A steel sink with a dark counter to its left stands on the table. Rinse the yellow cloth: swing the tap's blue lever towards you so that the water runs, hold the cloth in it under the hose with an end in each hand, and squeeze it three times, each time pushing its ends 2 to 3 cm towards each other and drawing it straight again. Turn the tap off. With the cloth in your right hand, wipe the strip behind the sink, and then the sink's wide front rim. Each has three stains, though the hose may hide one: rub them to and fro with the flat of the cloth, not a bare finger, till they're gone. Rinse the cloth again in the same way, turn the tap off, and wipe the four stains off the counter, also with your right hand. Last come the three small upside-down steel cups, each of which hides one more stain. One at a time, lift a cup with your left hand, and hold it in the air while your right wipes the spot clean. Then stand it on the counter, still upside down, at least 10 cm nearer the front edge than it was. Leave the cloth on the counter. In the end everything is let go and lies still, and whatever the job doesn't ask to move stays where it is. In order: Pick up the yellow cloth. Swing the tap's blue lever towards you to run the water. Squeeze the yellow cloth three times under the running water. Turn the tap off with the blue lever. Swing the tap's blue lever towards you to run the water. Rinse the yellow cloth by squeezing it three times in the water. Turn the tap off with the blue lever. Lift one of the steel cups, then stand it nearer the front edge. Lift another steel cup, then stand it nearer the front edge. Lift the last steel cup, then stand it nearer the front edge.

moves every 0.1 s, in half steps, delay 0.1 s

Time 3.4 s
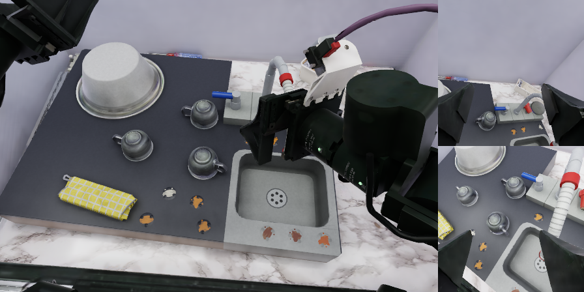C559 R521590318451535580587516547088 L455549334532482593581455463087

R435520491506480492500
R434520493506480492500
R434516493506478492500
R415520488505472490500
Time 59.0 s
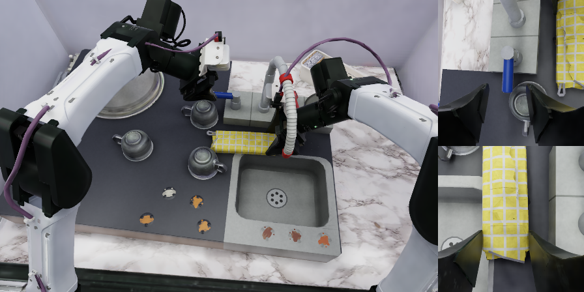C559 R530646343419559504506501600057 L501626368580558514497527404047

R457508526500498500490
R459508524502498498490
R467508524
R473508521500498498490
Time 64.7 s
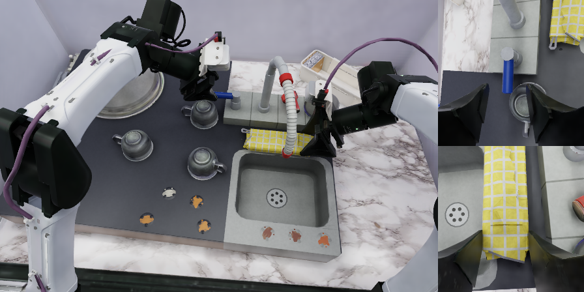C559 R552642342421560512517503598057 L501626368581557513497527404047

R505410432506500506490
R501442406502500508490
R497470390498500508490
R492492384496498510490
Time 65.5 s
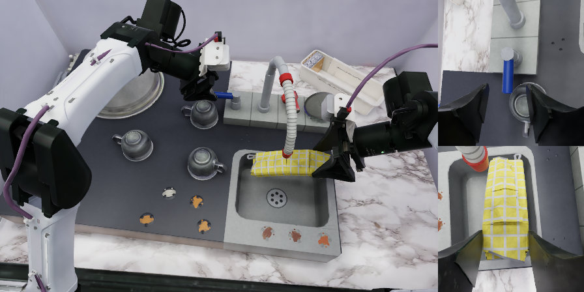C559 R552630319421559514518500598057 L501626368581557513497527404047

R489496442503500514490
R490502450501500516490
R490506450499500516490
R490504456501498516490
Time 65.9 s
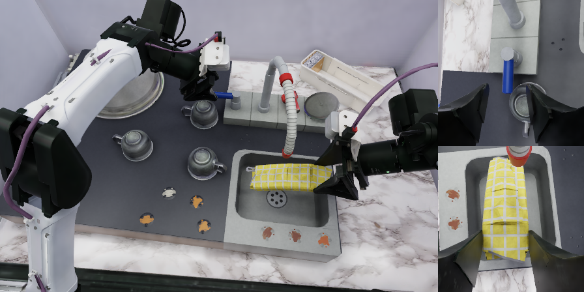C559 R551630312420558515518500598057 L501626368581557513497527404047

R488500463503498514490
R490500466503498514490
R491500470503498514490
R491502472503498514490
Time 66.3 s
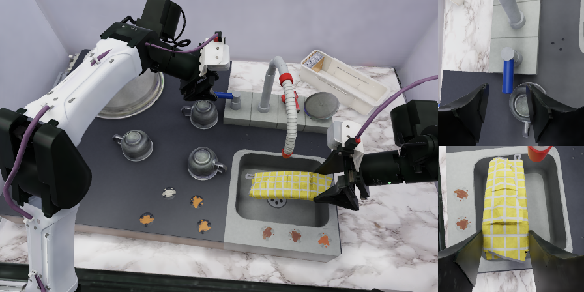C559 R551631308419556515518500598057 L501626368581557513497527404047

R491504472503498516490
R491506472503498516490
R491502476505498516490
R491498482505498514490
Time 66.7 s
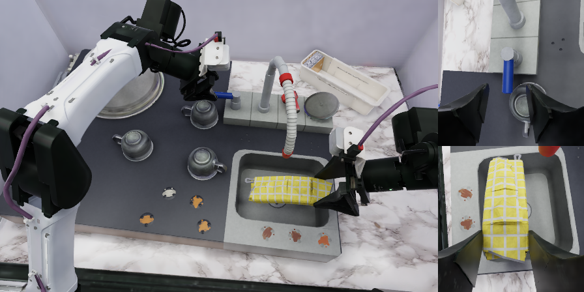C559 R551632305417554515518501598057 L501626368581557513497527404047

R491496486505498512490
R491496488503498512490
R491498488503500512490
R491498488503500512490
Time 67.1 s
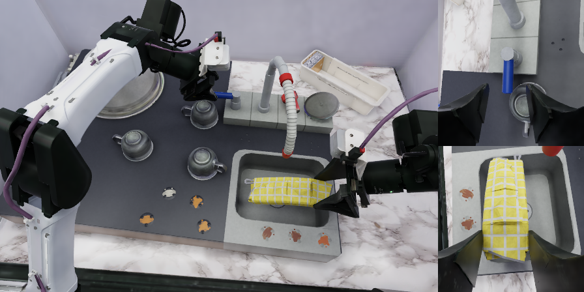C559 R551632305417553515518500598057 L501626368581557513497527404047

R493498488502500510490
R494494494502498506490
R496496500
hold
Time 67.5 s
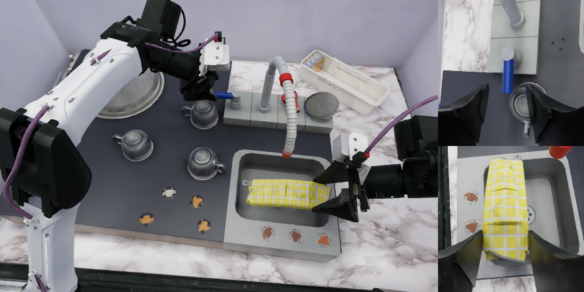C559 R550632303414549515518501598057 L501626368581557513497527404047

hold
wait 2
R503502512
R505500522500500498490
R508496550500502494490
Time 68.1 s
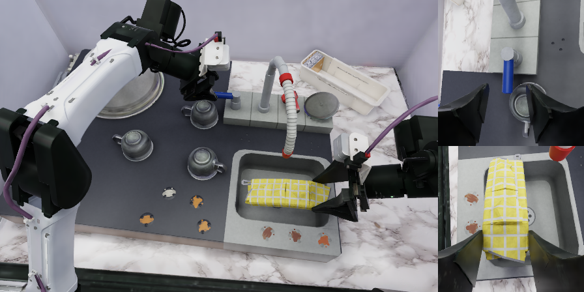C559 R550632303414549515518500598057 L501626368581557513497527404047

R514488575502502492490
R517480599505502490490
R519482607505502488490
R518490579503502488490
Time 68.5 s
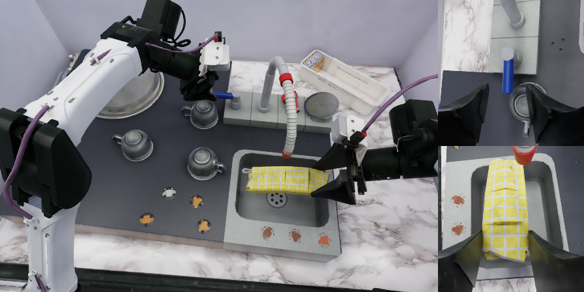C559 R551631313414549514517503598057 L501626368581557513497527404047

R520492577501502486490
R522494579501504484490
R519494567499502484490
R519500569497504484490
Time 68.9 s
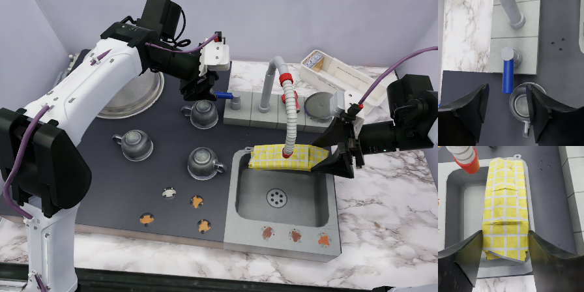C559 R552630324415550515518500598057 L501626368581557513497527404047

R521502567495504482490
R519502557495504484490
R517516551493504482490
R514526537493502482490
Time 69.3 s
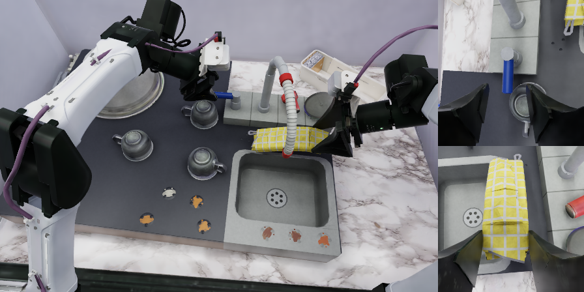C559 R554629336416552516518498598057 L501626368581557513497527404047

R512530537493502482490
R511524529493502484490
R509524520495502486490
R509520516499504486490
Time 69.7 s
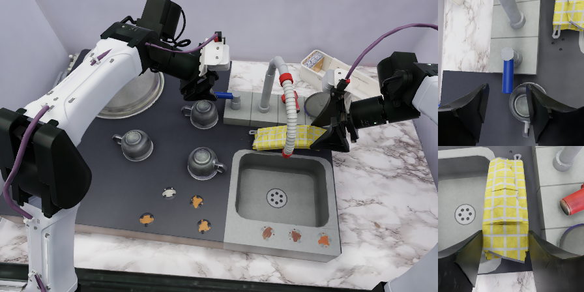C559 R555634340418555515518501598057 L501626368581557513497527404047

R509520514499502486490
R507524514499502486490
R506530510497502488490
R506532510497502488490
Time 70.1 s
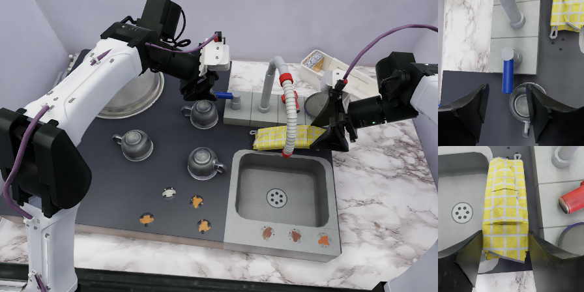C559 R555635341419556515518500598057 L501626368581557513497527404047

R506536508495504488490
R506534506495504488490
R506532502493504488490
R506526502493502488490
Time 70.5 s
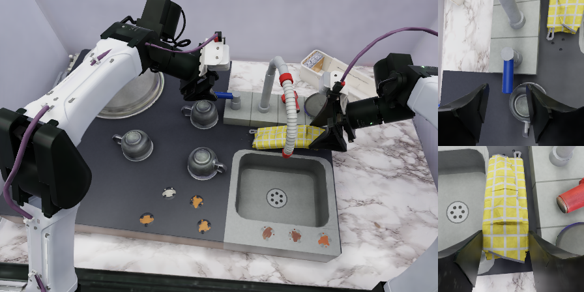C559 R555637343419557516518499598057 L501626368581557513497527404047

R506522502493502488490
R506522500493502488490
R506520500494502490490
R504514500496502492490
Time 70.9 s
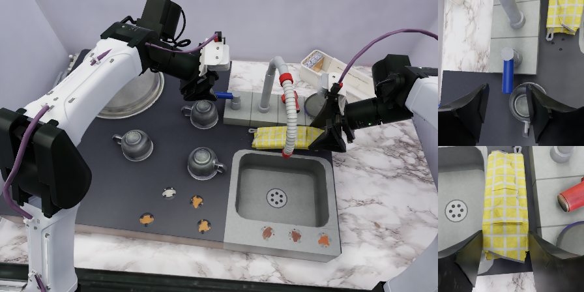C559 R556638343420558515518499598057 L501626368581557513497527404047

R504510500498502494490
R504506502
hold
hold
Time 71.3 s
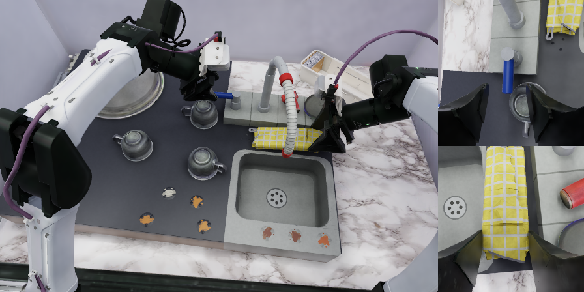C559 R556640343422561515519500598057 L501626368581557513497527404047

hold
hold
R500514500
R502530500498500500490
R504538500
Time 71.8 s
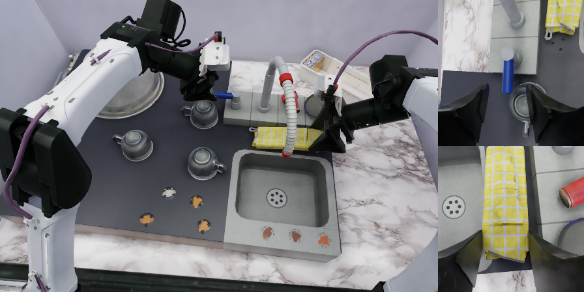C559 R556641343423561515519500598057 L501626368581557513497527404047

R506538504
R518530503502502498490
R528524503
R542518498504504498490
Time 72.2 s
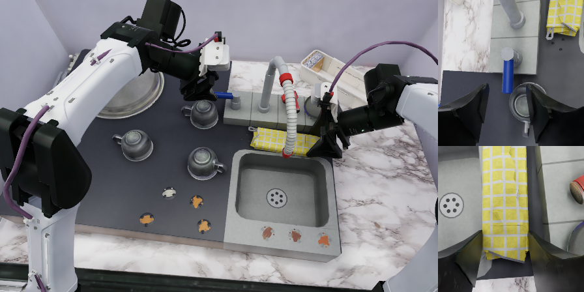C559 R556646342422562514519502598057 L501626368581557513497527404047

R558518495504506498490
R568518491502506496490
R569518487500506494490
R553518485498502492490
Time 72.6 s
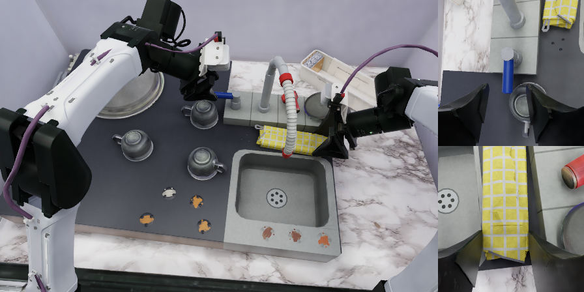C559 R561646343421559518522500598057 L501626368581557513497527404047

R535516484496500492490
R509514488496498494490
R496512492494496494490
R484512493494496494490
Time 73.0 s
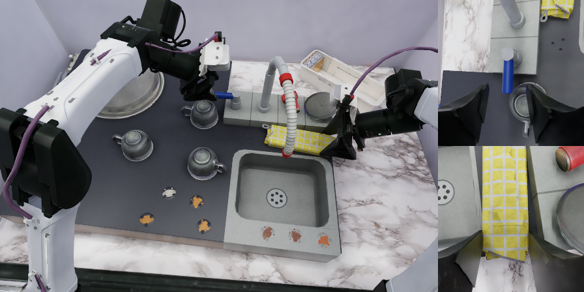C559 R565646343422559520523498597057 L501626368581557513497527404047

R476512495494496494490
R466512498496496494490
R464510500496496494490
R460510500496496496490
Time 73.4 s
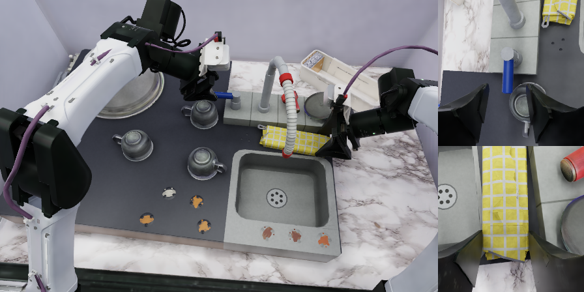C559 R561646343422560518521499598057 L501626368581557513497527404047

R456510498496494496490
R452510498496494496490
R448508499496494496490
R446508501496496498490
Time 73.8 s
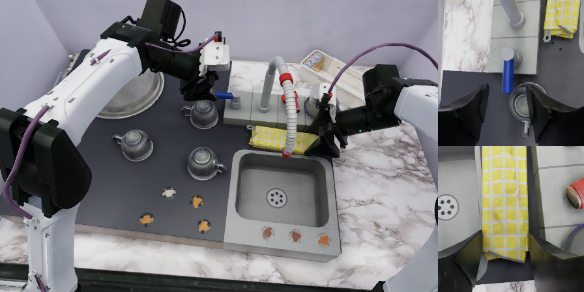C559 R554646344422561515518499598057 L501626368581557513497527404047

R446508501496496498490
R446508503
R448508505496496498490
R448508507
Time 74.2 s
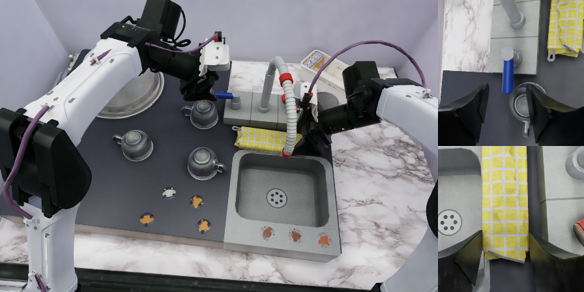C559 R545646344422561512514499599057 L501626368581557513497527404047

R448508509498496500490
R446508511
R444508511498496498490
R443508513498494498490
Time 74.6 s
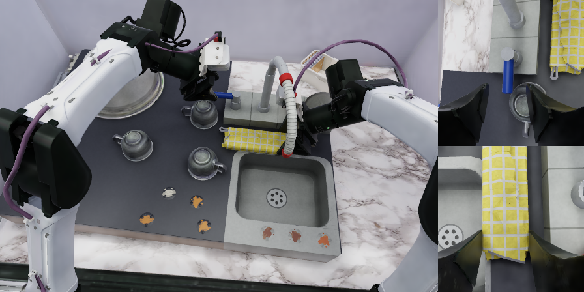C559 R538646344421560510512499599057 L501626368581557513497527404047

R443508515498494498490
R449508515498496498490
R453508512498496496490
R459508512
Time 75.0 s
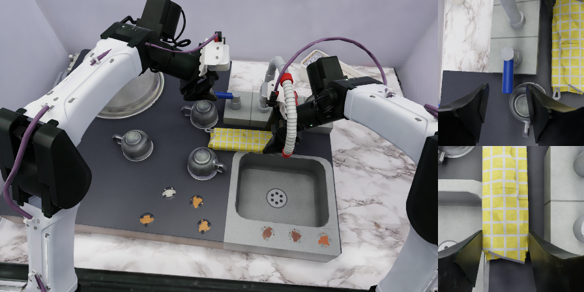C559 R529647345420560506507499600057 L501626368581557513497527404047

R461508512498496496490
R467510512
R469508512
R472508509498498496490
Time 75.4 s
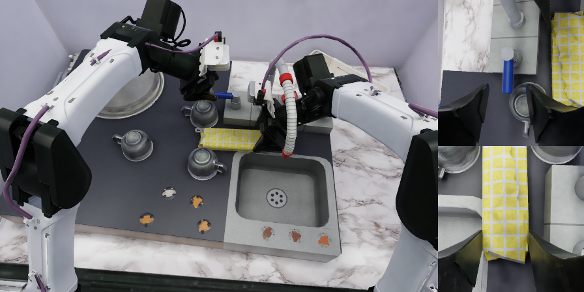C559 R522647346420560504505500600057 L501626368581557513497527404047

R474508509
R482498507
R490488502
R496480500
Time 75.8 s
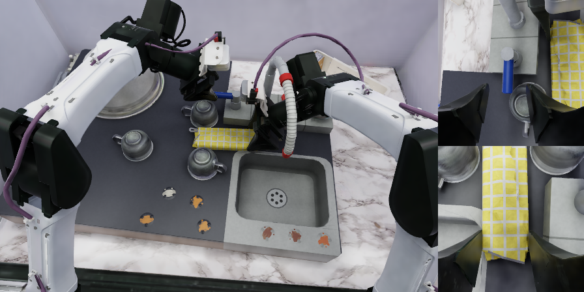C559 R519647346420560503504500600057 L501626368581557513497527404047

R500472498
R500472500
R500472504
R500474506
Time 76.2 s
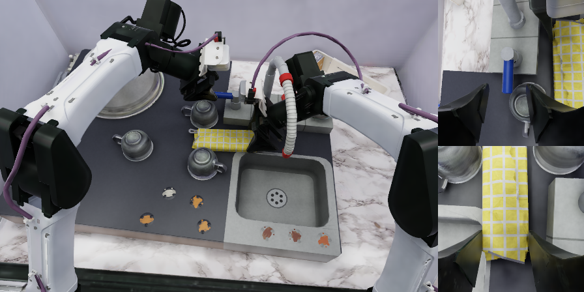C559 R519646345421561502504502600057 L501626368581557513497527404047

R498474508
R498474508
R498474510
R498476508
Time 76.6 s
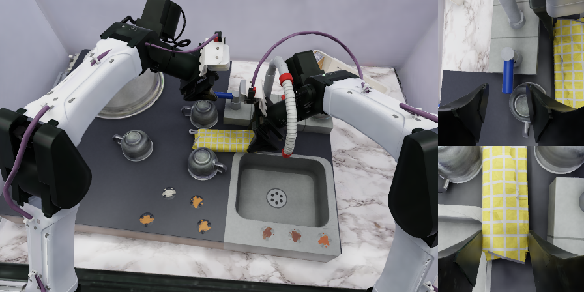C559 R519646345421561501504503600057 L501626368581557513497527404047

R498484506
R500492502
R500494500
R498494500
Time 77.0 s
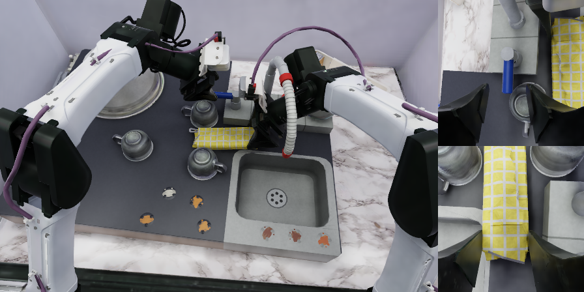C559 R519644346421561502504502600057 L501626368581557513497527404047

R498494502
R500494502
R500494502
R500494500
R500496500
R500496500
R500496500
R500496500
R500496500
R500496500
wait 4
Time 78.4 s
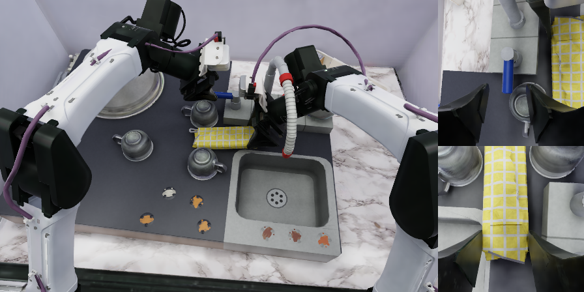C559 R519643346421561503504501600057 L501626368581557513497527404047

R500506502
R500508504
R500516506
R502524508
R506530508
R512538503
R524542499498502500490
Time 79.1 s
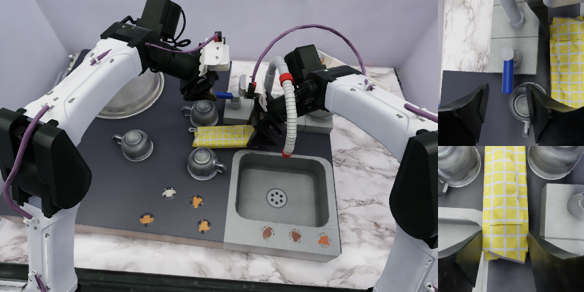C559 R519643347421561504504499600057 L501626368581557513497527404047

R532546492496504498490
R542538492496504498490
R548524496500506500490
R546518494
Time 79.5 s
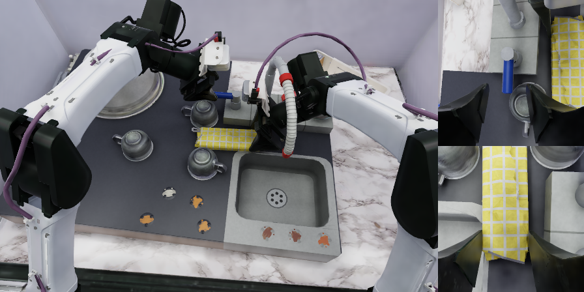C559 R521647346421561504506501600057 L501626368581557513497527404047

R540518492
R520516493
R506514494
R494514494
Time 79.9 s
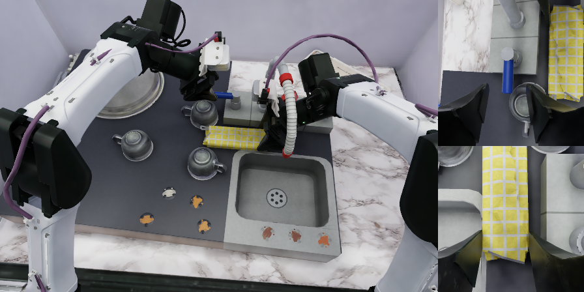C559 R526646347421561507508499600057 L501626368581557513497527404047

R486514495496496500490
R482512497496496500490
R476514499496494500490
R472512503498494500490
R470514507
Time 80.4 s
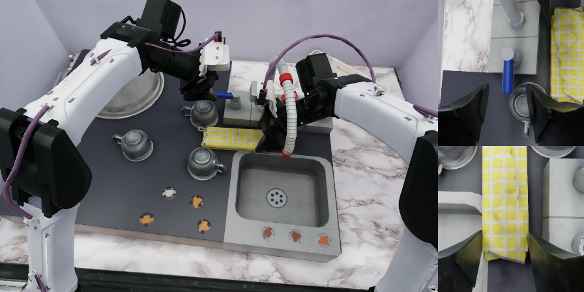C559 R525646346421561506507499600057 L501626368581557513497527404047

R472518507494496500490
R474524507494498498490
R482528509494498498490
R490530504492500498490
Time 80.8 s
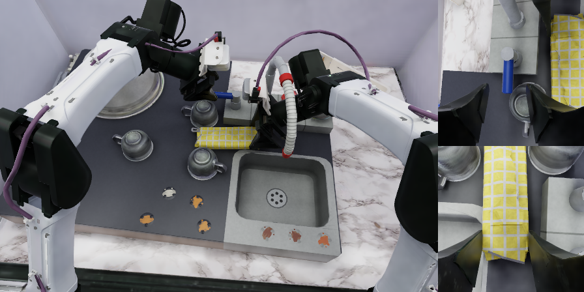C559 R520644346420560505504497600057 L501626368581557513497527404047

R510532505492502498490
R526532503492506498490
R546532500492508498490
R562532493492508496490
R575532486494510496490
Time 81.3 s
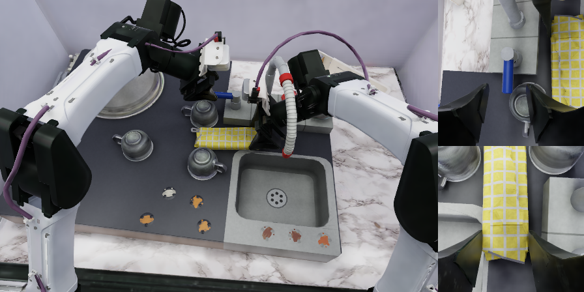C559 R521645346421561505505498600057 L501626368581557513497527404047

R579522482496508498490
R577516476496506498490
R575516476496506498490
R573520472494504500490
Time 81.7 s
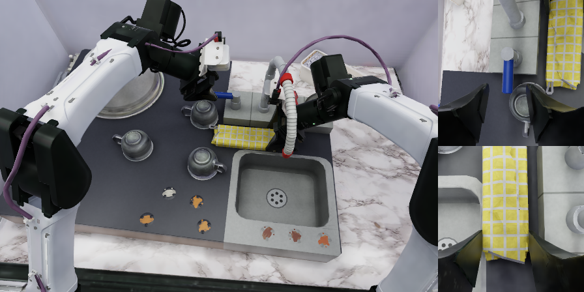C559 R533646347422561511512498599057 L501626368581557513497527404047

R573520468492504500490
R573518468492502500490
R571518468492502502490
R566518467492502502490
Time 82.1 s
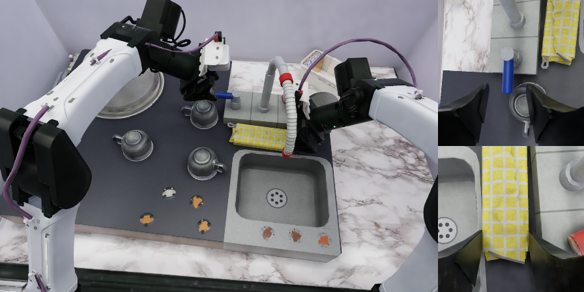C559 R544646346424563515517497599057 L501626368581557513497527404047

R560518465490502504490
R546516468490500504490
R535516470490498504490
R517506471490496506490
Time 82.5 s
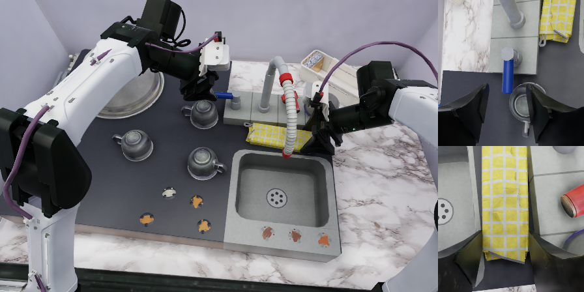C559 R554646345425563518520496598057 L501626368581557513497527404047

R507496474490496506490
R503472470492496508490
R498446468492498508490
R498418468497498512490
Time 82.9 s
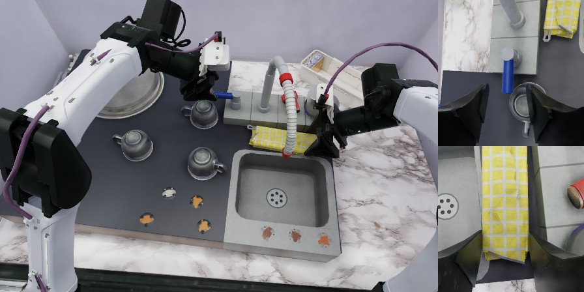C559 R555646343424563516519498598057 L501626368581557513497527404047

R497400470499498514490
R497428474497498514490
R497462478493498512490
R495492482491498510490
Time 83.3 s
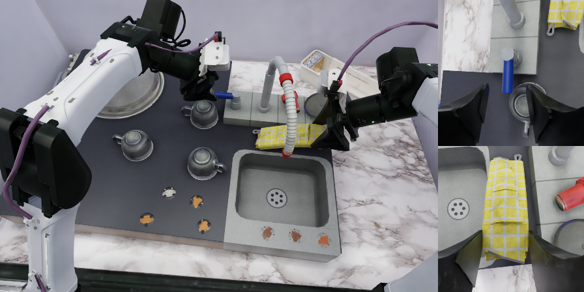C559 R556633341423561518520495598057 L501626368581557513497527404047

R495502486490498508490
R496500492492498508490
R496500492494498508490
R498500496494498508490
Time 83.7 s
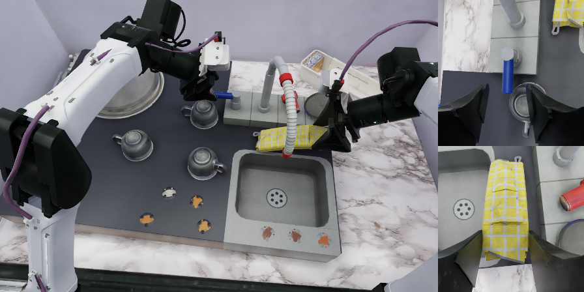C559 R555632339423561517519497598057 L501626368581557513497527404047

R498502500496498506490
R498504502
R498508502
R500510500
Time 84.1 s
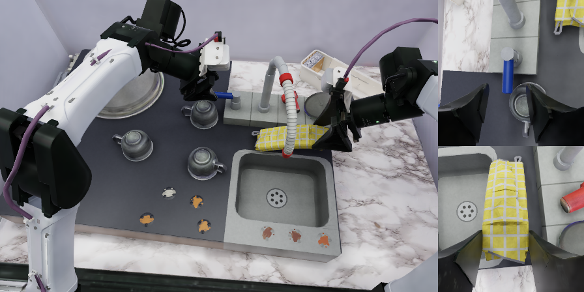C559 R555631339421559516519499598057 L501626368581557513497527404047

R500506500
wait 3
R499486478500500502490
R498472456500500504490
R494474428500500506490
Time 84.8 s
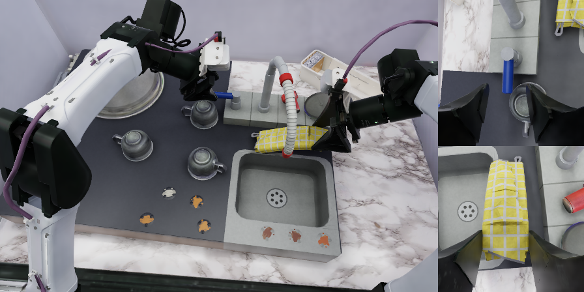C559 R555632339420559514518501598057 L501626368581557513497527404047

R491478402502500506490
R489486392502500506490
R487496395502500508490
R489506402500500508490
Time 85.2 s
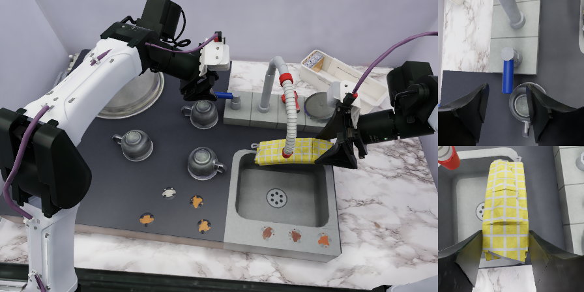C559 R554629326419557515518500598057 L501626368581557513497527404047

R490512412500500508490
R491510440
R489508448
R490510454502500506490
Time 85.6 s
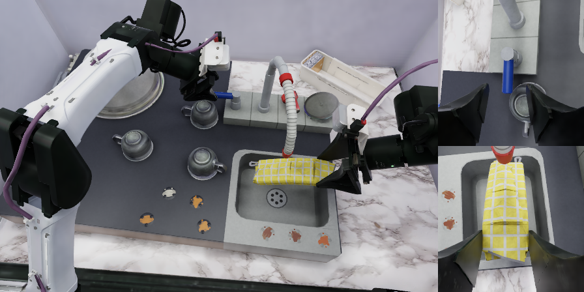C559 R553629315417554515518500598057 L501626368581557513497527404047

R488514453500500506490
R488512459502500506490
R490510466
R491510472
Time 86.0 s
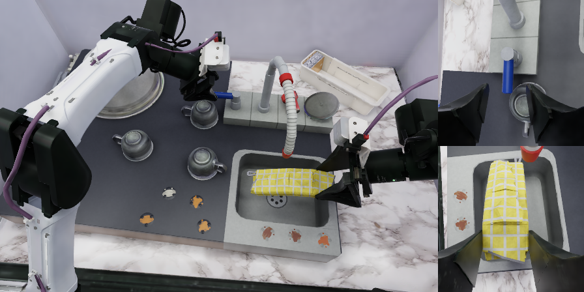C559 R552630309416553515518501598057 L501626368581557513497527404047

R491512476502500504490
R491512476
R489514477500500506490
R489512477
